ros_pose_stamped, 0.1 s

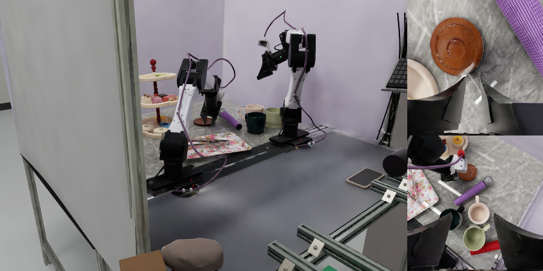R 240 -355 257, 72 51 -47, 58 -82 0, 87. L 361 -146 31, 47 -41 -78, -79 -58 -17, 28. Camera -881 879 583, 73 -58 -36, -62 -78 0
right_pose: {position: {x: 0.2401, y: -0.3554, z: 0.2570}, orientation: {x: -0.817, y: -0.260, z: -0.490, w: 0.155}}
right_gripper: {position: 0.0865}
left_pose: {position: {x: 0.3613, y: -0.1462, z: 0.0307}, orientation: {x: 0.830, y: -0.451, z: 0.321, w: 0.072}}
left_gripper: {position: 0.0275}

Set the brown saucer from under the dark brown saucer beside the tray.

right_gripper: {position: 0.0870}
left_pose: {position: {x: 0.3686, y: -0.0603, z: 0.0660}, orientation: {x: 0.824, y: -0.434, z: 0.356, w: 0.082}}
left_gripper: {position: 0.0284}
